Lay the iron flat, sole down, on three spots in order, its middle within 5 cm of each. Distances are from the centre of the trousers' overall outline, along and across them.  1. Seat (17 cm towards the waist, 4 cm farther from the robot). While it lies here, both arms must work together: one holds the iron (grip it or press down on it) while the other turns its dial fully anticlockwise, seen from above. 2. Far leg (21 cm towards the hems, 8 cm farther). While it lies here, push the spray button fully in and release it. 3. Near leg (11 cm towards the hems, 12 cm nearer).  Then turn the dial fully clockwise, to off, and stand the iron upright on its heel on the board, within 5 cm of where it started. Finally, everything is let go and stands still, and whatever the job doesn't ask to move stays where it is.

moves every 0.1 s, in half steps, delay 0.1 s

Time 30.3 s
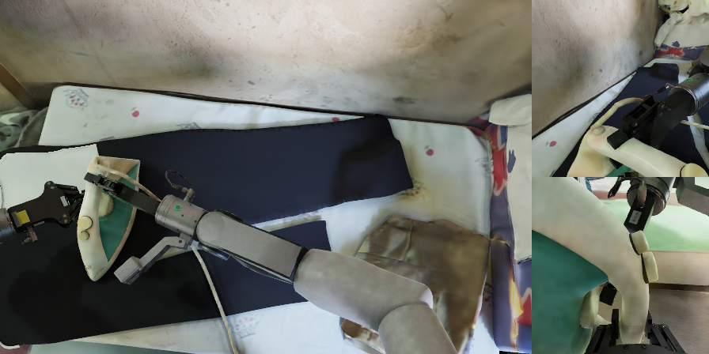C571 R416708322409504541496400500027e542674261 L415717316582534546548502412000e379628247

L492512464494500502500
L494512468494500500500
L494514468
L494514468
L494514474494502502500
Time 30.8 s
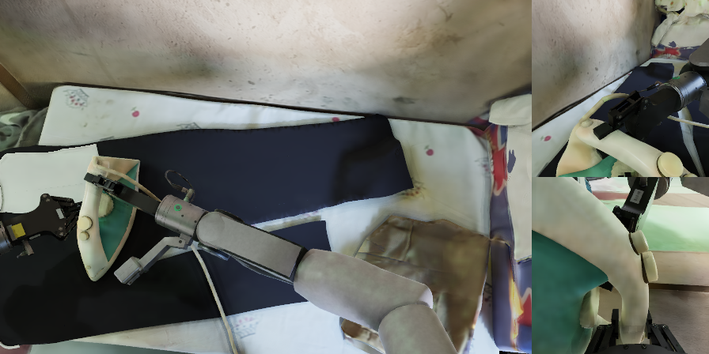C571 R416708322409503541496400500027e542674261 L415717311582534546549501413000e377627242

L495500484494502502500
L497488490
L498488496
L499488508
L498498504
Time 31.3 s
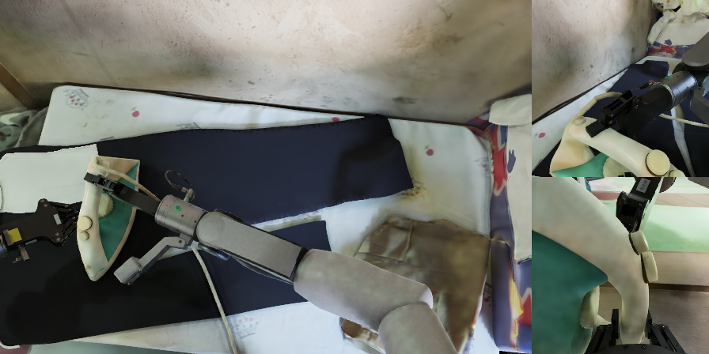C571 R416708322409503541496400500027e542674261 L414716309582536544548499412000e375627238

hold
hold
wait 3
L501500516
L502498532
L509502540
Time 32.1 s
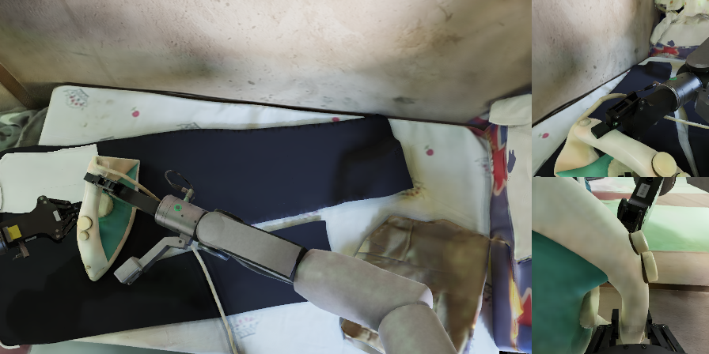C571 R416708322409503541496400500027e542674261 L414715312582535545548499413000e376627241

L513508541
L509520521
L502530504
L495524482
L492516468
